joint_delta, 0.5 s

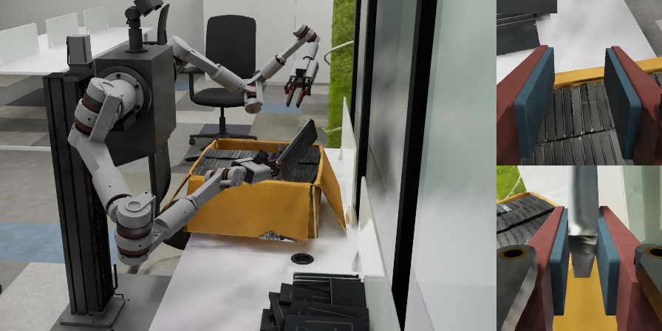R joints 154 -36 -158 -122 62 18 28, 440 -79 327, 49 85 -16, 83 -52 -21, 13. L joints -139 -59 111 -99 -106 102 47, 470 235 440, -21 -80 -56, -97 26 0, 27. Camera 519 -1712 919, -10 93 -34, 99 10 0

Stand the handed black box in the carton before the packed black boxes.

R618441465533765495155494 L450395499582465466531508
